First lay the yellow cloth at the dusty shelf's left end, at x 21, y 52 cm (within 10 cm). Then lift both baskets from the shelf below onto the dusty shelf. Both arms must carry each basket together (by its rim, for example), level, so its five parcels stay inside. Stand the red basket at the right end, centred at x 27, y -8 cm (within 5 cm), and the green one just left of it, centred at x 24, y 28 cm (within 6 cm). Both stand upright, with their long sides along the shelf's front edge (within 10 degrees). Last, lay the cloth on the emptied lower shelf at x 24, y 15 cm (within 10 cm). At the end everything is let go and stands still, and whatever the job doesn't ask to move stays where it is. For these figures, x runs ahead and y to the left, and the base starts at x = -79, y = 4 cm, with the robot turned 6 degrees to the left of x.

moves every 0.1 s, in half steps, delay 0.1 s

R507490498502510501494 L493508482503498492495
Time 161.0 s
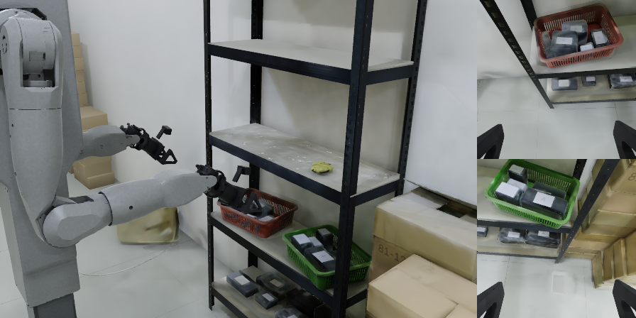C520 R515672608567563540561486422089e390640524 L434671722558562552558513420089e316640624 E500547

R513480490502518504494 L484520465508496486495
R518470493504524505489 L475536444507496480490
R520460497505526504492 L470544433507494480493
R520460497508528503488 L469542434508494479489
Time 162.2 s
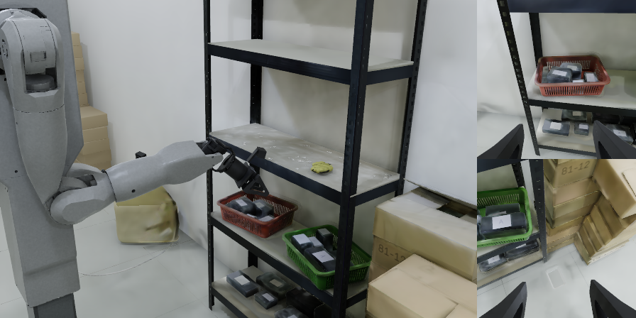C520 R525655604575566511516498401048e387637554 L424682696568520571572502431053e303637598 E500547

R516480489502516501500 L486518465508496489500e478498503
R516484485500512500500 L489520472504500495500
R511486496503508500493e521502488 L478522489504498498493
R503492502502506501493e521504478 L484514488506498495493
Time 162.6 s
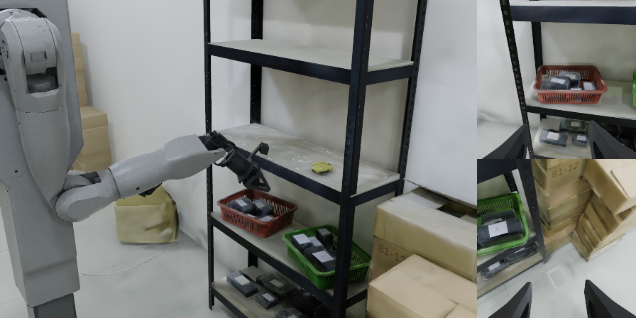C520 R527651602575566505507500400040e389637556 L423683691567511574574500433046e302636597 E500547

R506492495500506500500 L489514482505498496500
R515494476498510499500 L490514483504498498500e486500512
R510492490500508500500 L493512480504500495500e484500515
R508492496500506500500e517502490 L493514482505502496500
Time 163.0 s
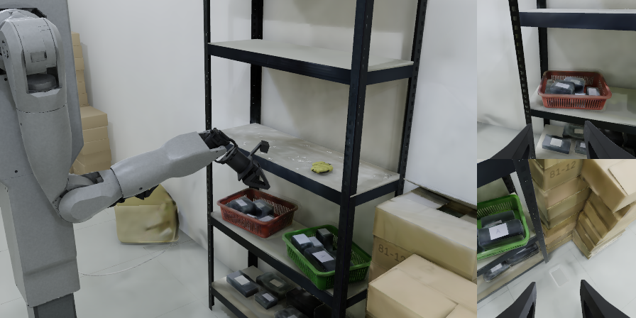C520 R528650601575566502502500400036e391637555 L423684686566506574575498433042e301636597 E500547

R504492501502506501500e517502488 L482514497504498498500
R506496499 L489510494
R508498486 L496506495
R504500491 L497506498e492500511
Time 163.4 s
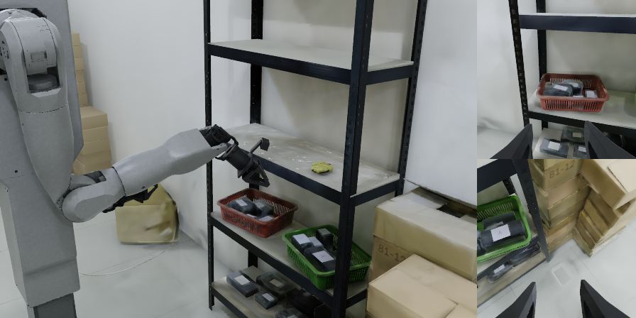C520 R528649603574567502501502400036e393637555 L421685687565504576576498435042e300636598 E500547

R502502494 L497506498e492500511
R502502494 L495506496
R502502494 L493504502
R502502494 L497504500
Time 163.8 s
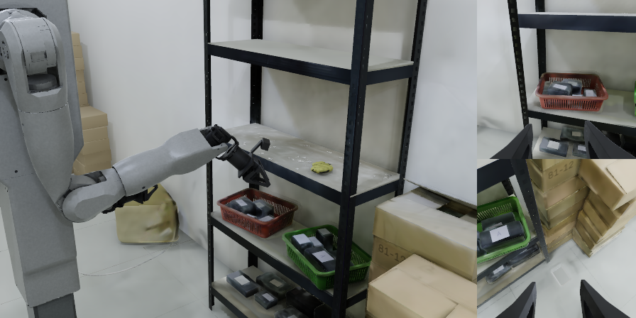C520 R528649602574567501500501400036e393637555 L421686686565504576576499435042e299636598 E500547

R501502496
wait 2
B504502501
B509504502
B514505502
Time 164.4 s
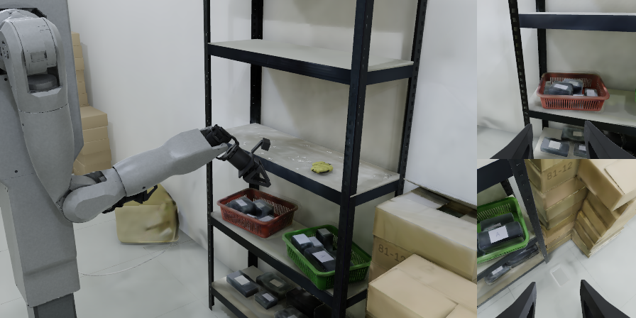C520 R528649602574567501500501400036e394637556 L421686686565504576576499435042e300636599 E500547

B517507503
B519507503
B519507503
B519507502
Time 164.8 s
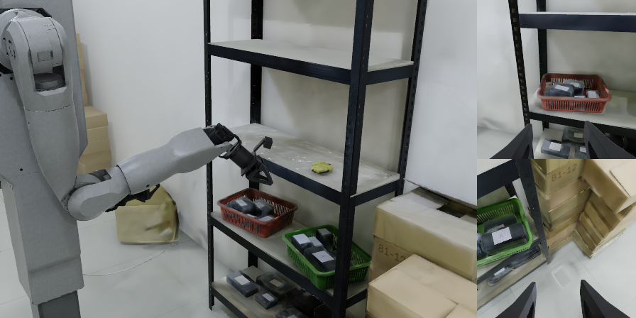C520 R531649607574567501501501400036e396637559 L423686691565504576576499435042e302636603 E500547

B519508502
B519508502
B519508502
B519508503
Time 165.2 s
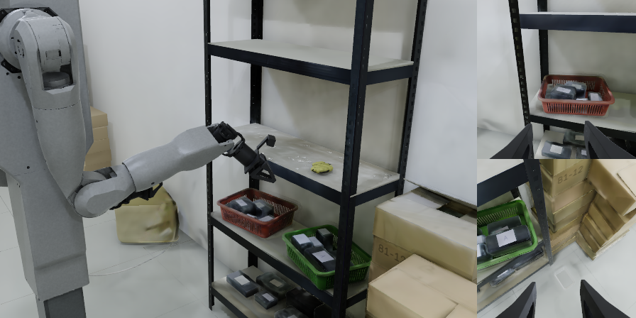C520 R533649612574567502501501400036e399637563 L426686695565504576576499435042e304636607 E500547

B519508503
B518507503
B518507502
B518507502
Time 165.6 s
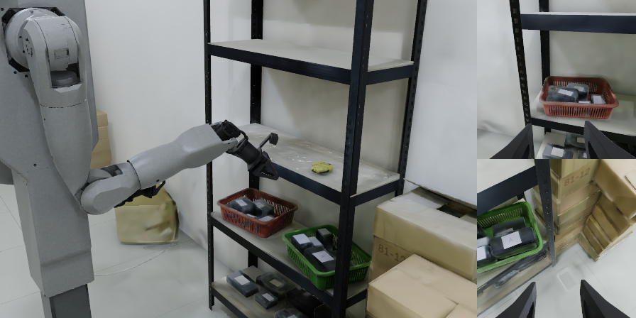C520 R536649617574567502502501400036e402637568 L428686700564504577577499436042e307636611 E500547

B519508502
B519508503
B519508503
B519508502
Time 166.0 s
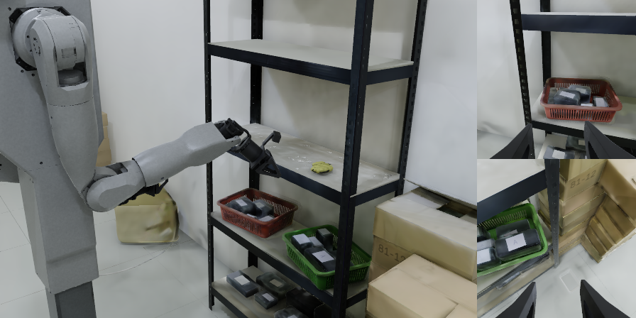C520 R538649622574567502502501400036e404637572 L430686704564504577577499436042e310636615 E500547

B519508502
B519507502
B519507502
B519507503
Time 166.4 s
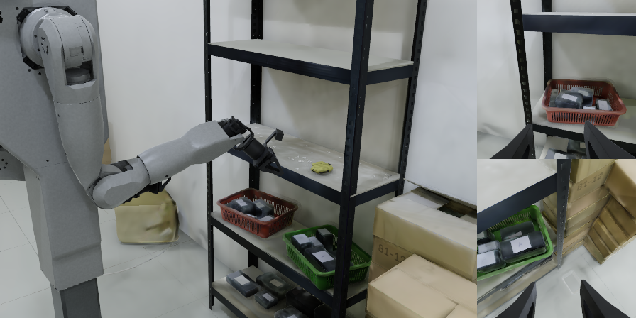C520 R541649627574567503503501400036e407637577 L432686709564504577577499436042e312636619 E500547

B519508503
B519508503
B519508502
B519508502
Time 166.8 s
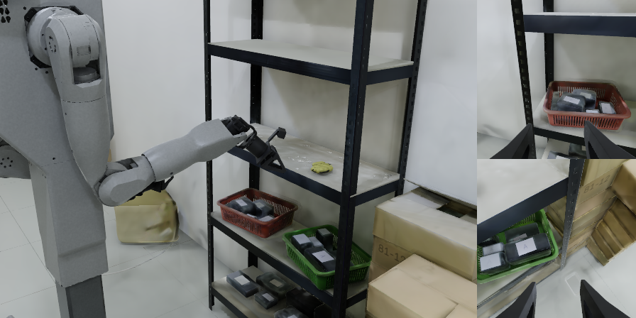C520 R543649633574567503503501400036e410637582 L434686714563504577577499437042e315636623 E500547

B519507502
B519507502
B519507503
B519508503
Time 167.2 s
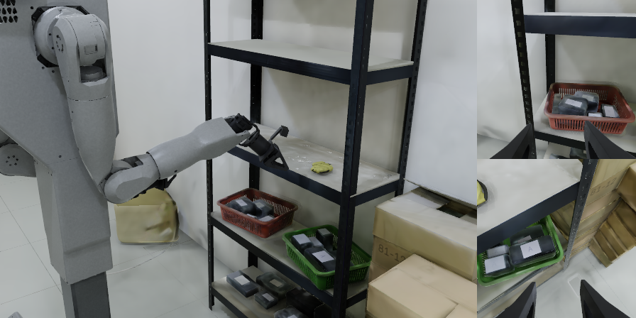C520 R546649638574567503504501400036e413637586 L436686718563504578578499437042e317636627 E500547

B518508502
B518508502
B518508502
B519507503
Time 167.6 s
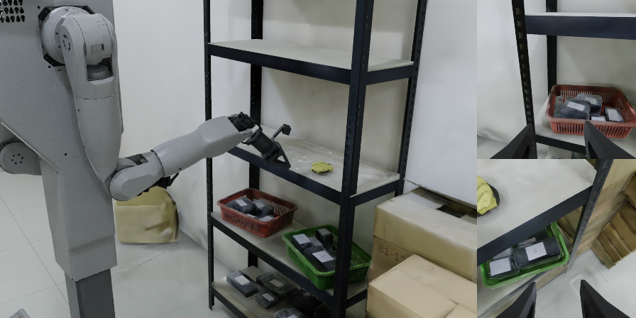C520 R548649643574567504504501400036e415637591 L438686723563504578578499437042e320636631 E500547

B519507503
B519507502
B519508502
B519508502
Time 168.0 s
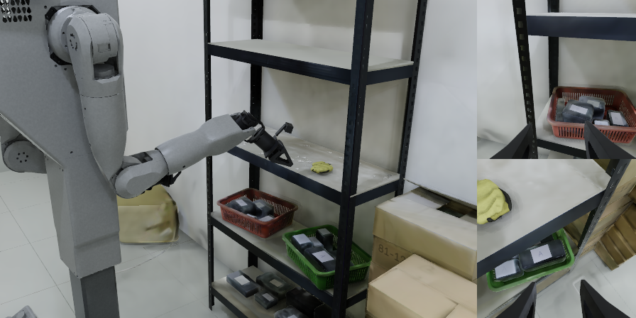C520 R551649648574567504504501400036e418637595 L440686728562504578578499438042e322636635 E500547

B519508503
B519508503
B519508503
B519507502
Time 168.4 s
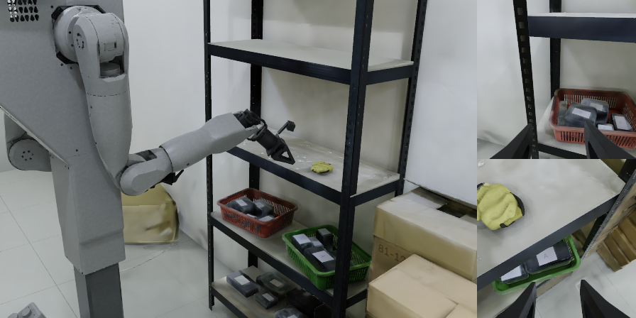C520 R553649653574567504505501400036e421637600 L442686732562504579579499438042e325636639 E500547

B519507502
B519507502
B519508502
B519508503
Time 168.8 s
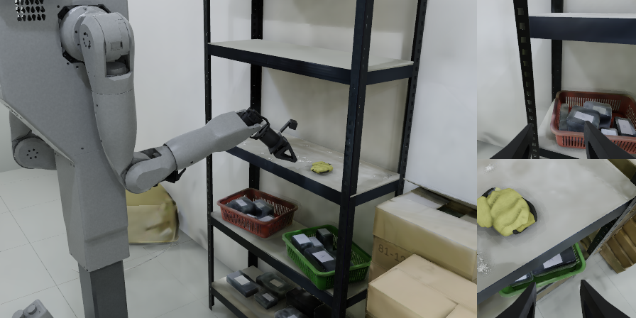C520 R555649658574567505505501400036e423637604 L444686737561504579579499439042e327636643 E500547

B519508503
B519508503
B519507502
B519507502
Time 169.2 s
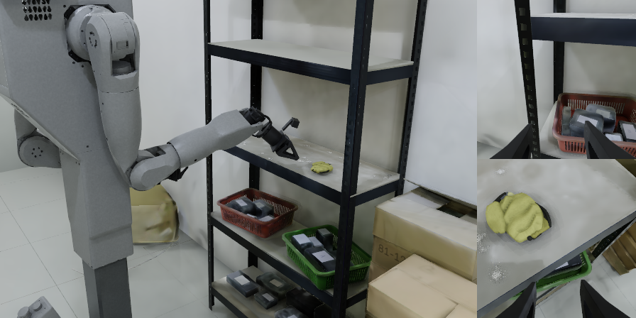C520 R558649664574567505506501400036e426637609 L446686742561504579579499439042e329636648 E500547

B519507502
B518508502
B518508503
B518508503
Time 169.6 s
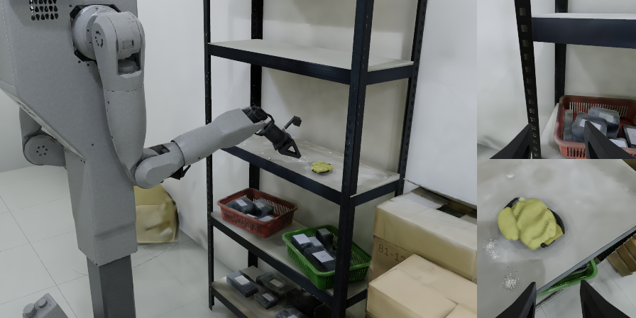C520 R560649669574567505506501400036e428637614 L448686746561504579579499439042e332636652 E500547

B519507502
B519507502
B519507502
B519508503
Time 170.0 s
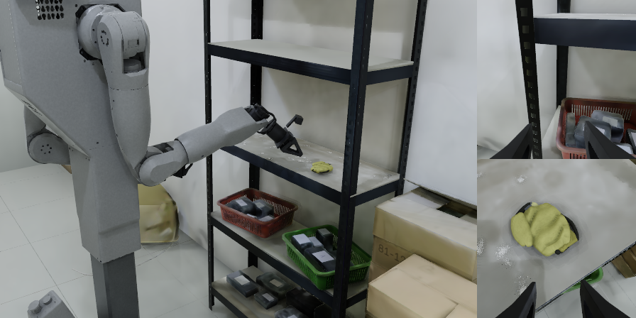C520 R562649674574567506507501400036e431637618 L450686751560504580580499440042e334636656 E500547

B519508503
B519508502
B519508502
B514506502
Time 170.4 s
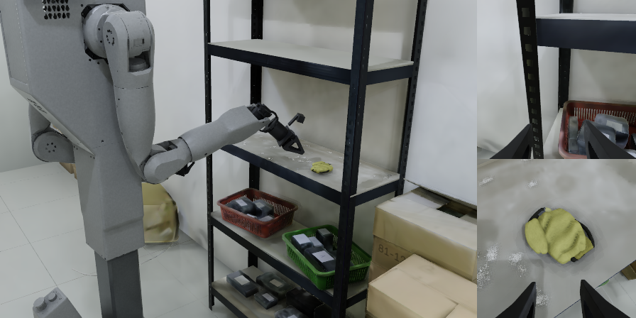C520 R565649679574567506507501400036e433637622 L452686756560504580580499440042e336636660 E500547

B510504501
B505502501
hold
hold
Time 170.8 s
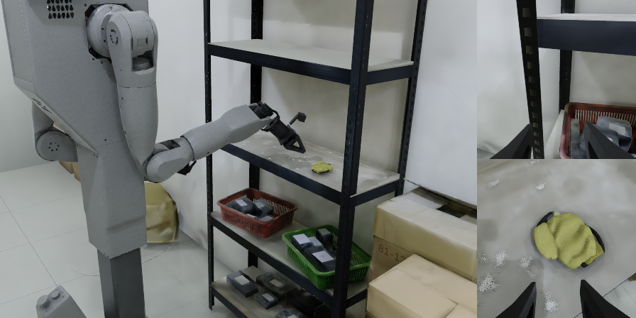C520 R566649682574567506507501400036e435637625 L453686758560504580580499440042e338636662 E500547

hold
R520508501
R540514503
R558516503
R570510502500502500500
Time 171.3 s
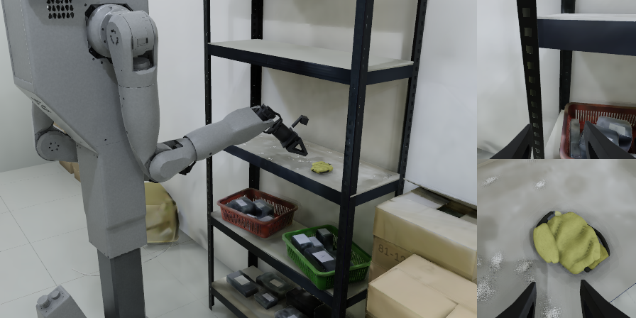C520 R571653682574568505507500400036e439636625 L453686758560504580580499440042e338636662 E500547

R570512505
R568512507500500503500e571488498
R561514506e566488494
R559512496
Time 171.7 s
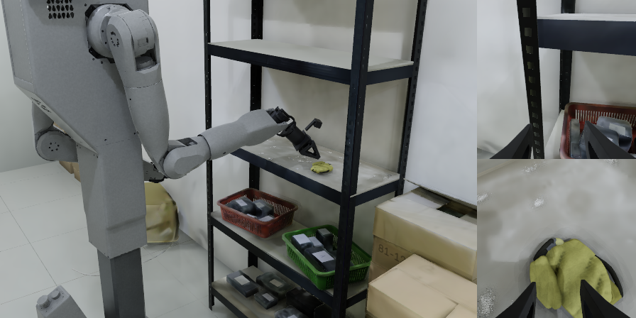C520 R583656683572569506507501400036e450635626 L453686758560504580580499440042e338636662 E500547

R544508498
R526514504
R516518503
R510520504
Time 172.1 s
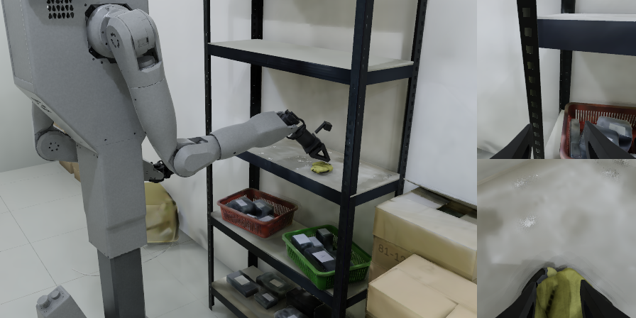C520 R589659682573569505506501400036e457633626 L453686758560504580580499440042e338636662 E500547

R507514501
R506510502
R506512502
R504516501
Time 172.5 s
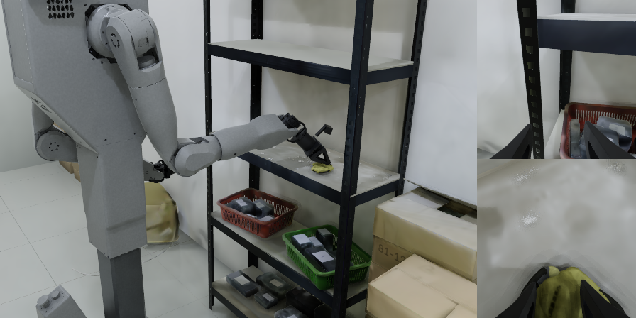C520 R590661683573568505506501400036e457633626 L453686758560504580580499440042e338636662 E500547

R502520501
R500518500
R498514499500500503464e506500490
R496514499499500504464e506502490
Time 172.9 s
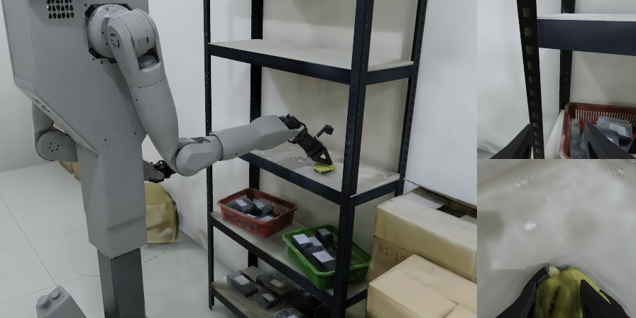C520 R592661684574567506506502400023e458633626 L453686758560504580580499440042e338636662 E500547

R495516496499498504478
R495518493497500503491
R495516493497500503491
R494514495497500503491
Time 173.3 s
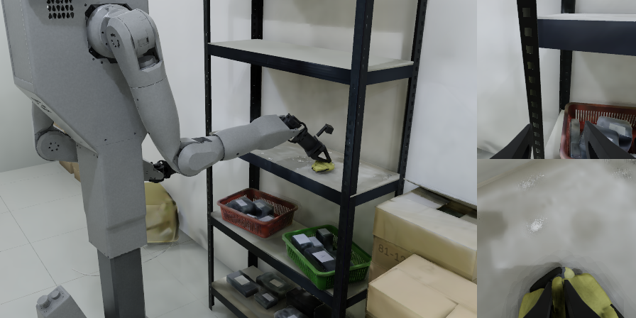C520 R592661685574567506507502400010e459633625 L453686758560504580580499440042e338636662 E500547

R495512493
R495512496
R495510496
R495510496
R495510496
R497508497
R497508497
R496508499
R496508499
R496506499
R497506497
R497506497
R497506497
R498506499
R497506497
R498506499
R498506499
R498506499
R502482501500500500507
R505458507
R500426518501496498500
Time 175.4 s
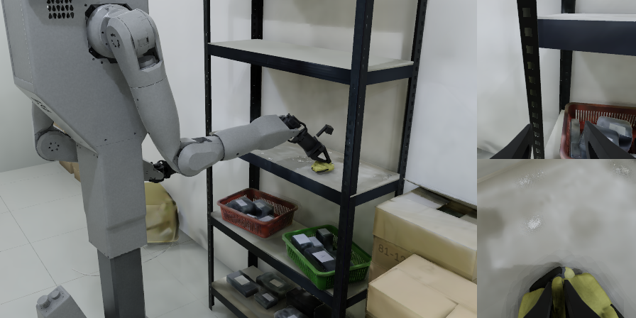C520 R591661683572569504507499400010e459633625 L453686758560504580580499440042e338636662 E500547

R499396534504492495500
R485390551508486491500
R473400556511482488500
R458418554509480487500
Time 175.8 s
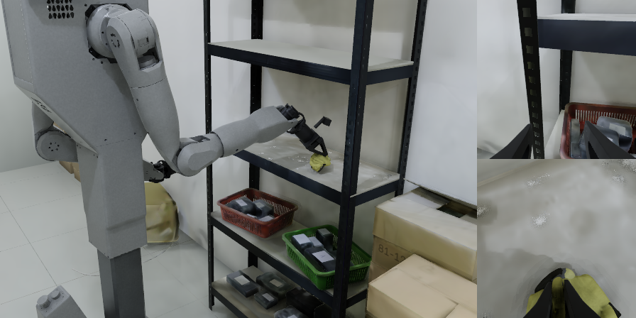C520 R586650688571570509515498401010e457633624 L453686758560504580580499440042e338636662 E500547

R451438544508480488500
R450446542506480490500
R453444544508480491500
R461436545509480489500
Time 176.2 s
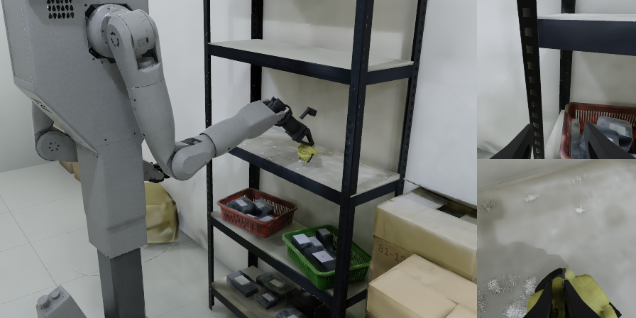C520 R572647695570569520529498404010e453635620 L453686758560504580580499440042e338636662 E500547

R462434549511480488500e511504467
R460440555509480489500e515502468
R462444552508482488500
R465452555506484490500
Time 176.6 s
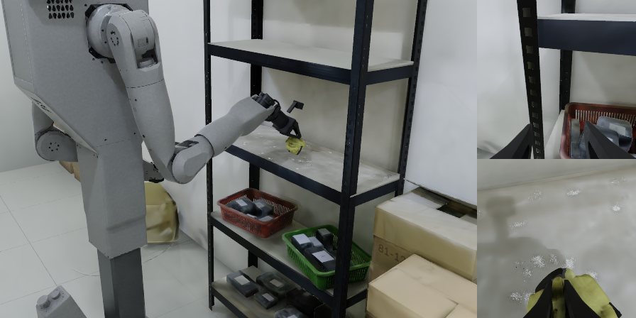C520 R562642704568567531542499409010e453636614 L453686758560504580580499440042e338636662 E500547

R464454562508482491500
R461458572509480492500e528494490
R465456570509482492500e536492489
R476456564509484492500
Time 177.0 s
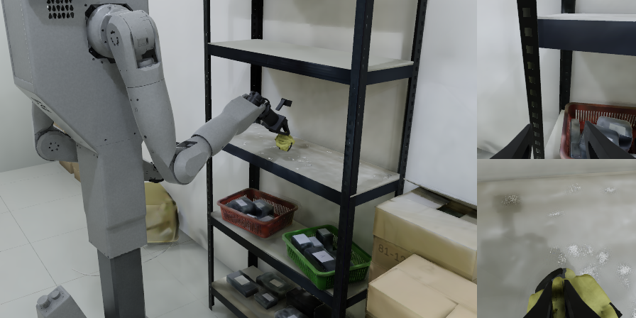C520 R550643716562568540555500416010e453636612 L453686758560504580580499440042e338636662 E500547

R483450565509486489500
R475450574511484491500
R468454579511482494500e544488504
R470456574511482494500e551484502
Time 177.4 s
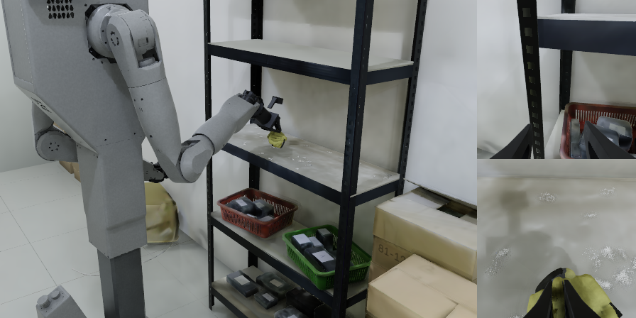C520 R543642727558566547563500422010e458635612 L453686758560504580580499440042e338636662 E500547

R478454571509482492500
R486452565509486489500
R474452573511484491500
R463454579511482494500e551480515
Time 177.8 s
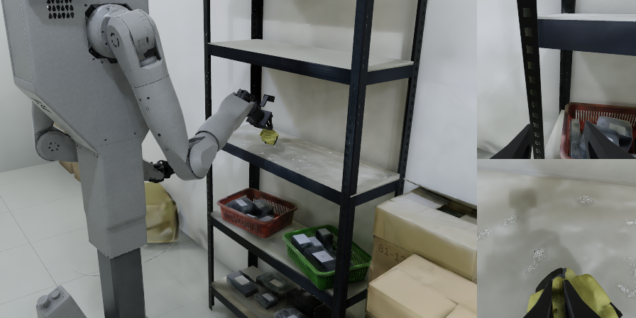C520 R536643737553566553571499430010e463634613 L453686758560504580580499440042e338636662 E500547

R467454577511482494500e558476516
R474448575511482494500
R489446567511486491500
R474450575511484494500e546476530
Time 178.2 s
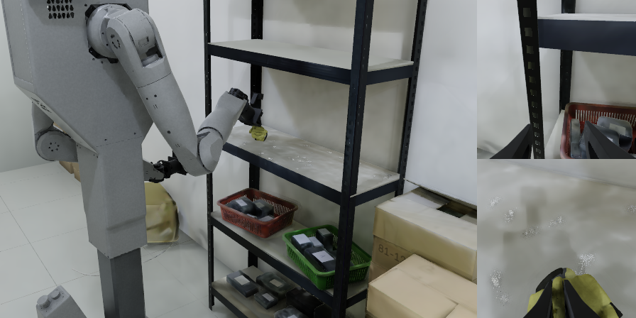C520 R528642748547565559579499438010e469631616 L453686758560504580580499440042e338636662 E500547

R460456579511480496500e550472531
R464454578511480496500
R475454574511482494500
R471460576512480492500
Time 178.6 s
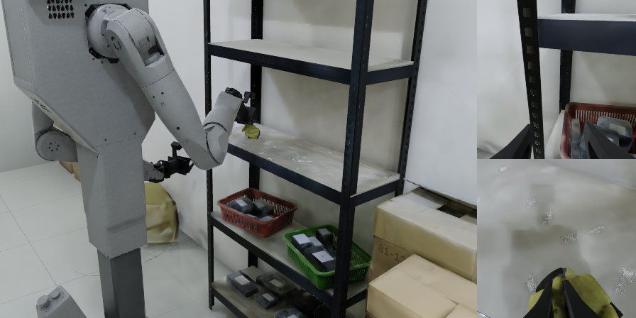C520 R518644760539565565586500449010e475627620 L453686758560504580580499440042e338636662 E500547

R465468576512478495500e552466529
R460480574511474496500e554464526
R469482569511472496500
R488486559512476492500
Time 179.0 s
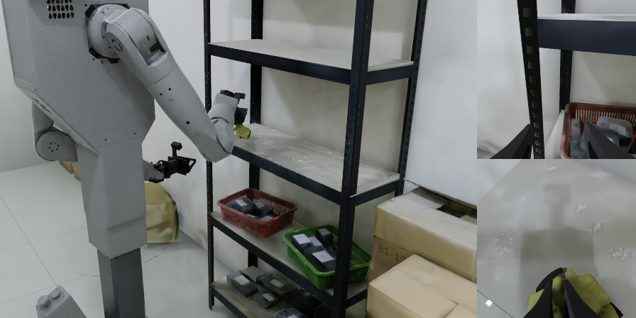C520 R506649772525564572594502466010e481623625 L453686758560504580580499440042e338636662 E500547

R484494555511474494500
R471498557511472496500
R466498560511474496500
R473490561510480495500
